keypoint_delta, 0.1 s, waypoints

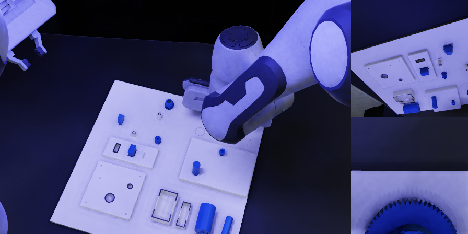R 116 929 584, 1 100 -1, 96 -1 -29, 33. L -279 717 596, 56 71 -43, 60 0 80, 28. Camera 958, 0 84 54, 100 0 0

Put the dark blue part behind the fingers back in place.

R500500501503499497495499501 L500500500503500504497500496
